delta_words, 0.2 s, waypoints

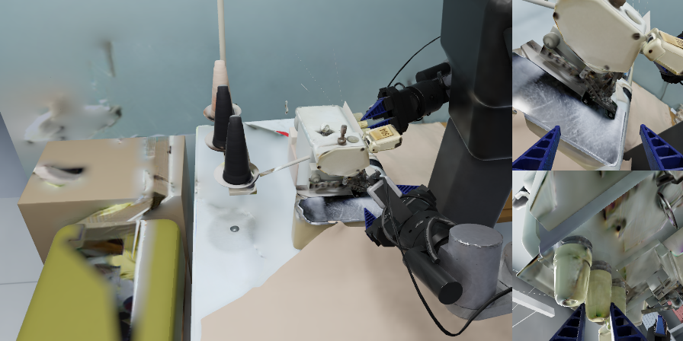R 267 581 929, -88 7 -48, 32 83 -46, 22. L 247 586 658, -21 29 93, 76 -55 34, 70. Camera 772, 0 62 79, 100 0 0

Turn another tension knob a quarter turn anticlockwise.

R left 1 up 1 tipaway 11 ccw 1 tipleft 6 close 7 L right 0 tipaway 0 close 1
